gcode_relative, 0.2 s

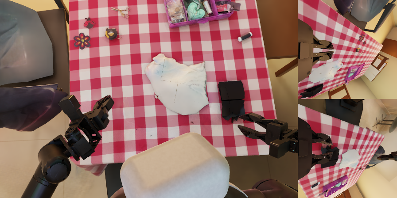R 223 -340 66, 47 57 -68, 86 -12 50, 32. L 383 144 114, 68 -32 -66, 3 -89 46, 5. Camera 143 28 1093, 21 -3 -98, -15 -99 0

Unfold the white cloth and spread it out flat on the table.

T1 G91 G1 X0.0 Y0.0 Z0.0 A0.0 B0.0 C0.0 S31.8
T2 G91 G1 X-0.4 Y-47.2 Z-16.1 A2.9 B0.8 C1.2 S5.7
